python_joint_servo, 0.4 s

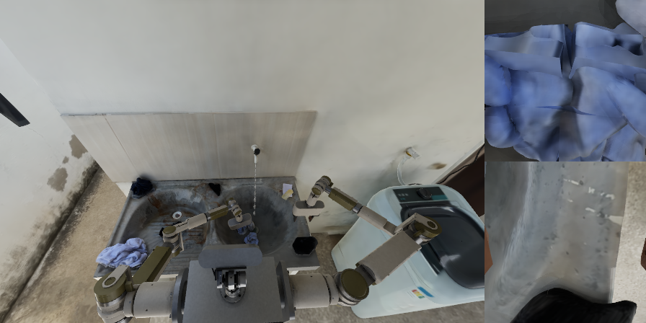R joints -1 26 -107 89 89 44, 394 -402 99, 0 0 -100, -2 -100 0, 84. L joints 29 101 -45 117 -66 104, 467 -56 -159, 10 -11 -99, 25 -96 13, 69. Camera -111 -14 1163, 68 -4 -74, -5 -100 1
right.servo_j([-0.012, 0.446, -1.871, 1.561, 1.559, 0.764])
right.gripper.move(0.084)
left.servo_j([0.507, 1.770, -0.790, 2.045, -1.157, 1.817])
left.gripper.move(0.069)

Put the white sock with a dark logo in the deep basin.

right.servo_j([0.026, 0.555, -1.833, 1.464, 1.561, 1.032])
right.gripper.move(0.061)
left.servo_j([0.506, 1.772, -0.789, 2.045, -1.156, 1.819])
left.gripper.move(0.084)
